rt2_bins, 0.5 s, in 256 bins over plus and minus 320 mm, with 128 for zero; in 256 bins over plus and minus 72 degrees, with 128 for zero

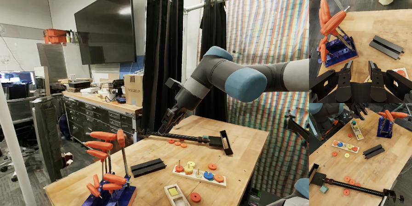R 402 88 249, 45 33 -83, 21 -94 -26, 31. Camera 84 462 465, 68 -69 -24, -71 -70 -2

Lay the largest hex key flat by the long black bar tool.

0 145 148 115 125 90 180 163
